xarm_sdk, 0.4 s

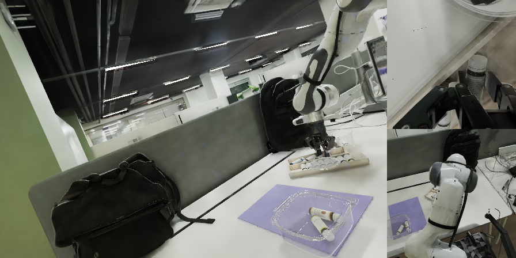R 598 -268 20, 1 9 -100, -98 18 1, 33. Camera 63 607 411, 88 -46 -6, -45 -81 -37
arm.set_servo_cartesian([598.5, -267.7, 20.3, 179.7, 5.1, -100.4])
arm.set_gripper_position(313)

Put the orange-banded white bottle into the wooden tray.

arm.set_servo_cartesian([596.5, -270.2, 53.7, 179.7, 5.1, -100.0])
arm.set_gripper_position(303)
